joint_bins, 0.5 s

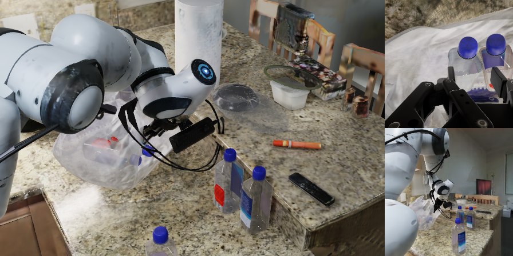R joints 2 22 25 -112 38 135 -103, 531 377 114, -12 58 -81, -98 -21 0, 51. Camera 60 -622 886, 43 71 -56, 86 -52 0

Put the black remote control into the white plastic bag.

113 112 116 152 111 83 134 173
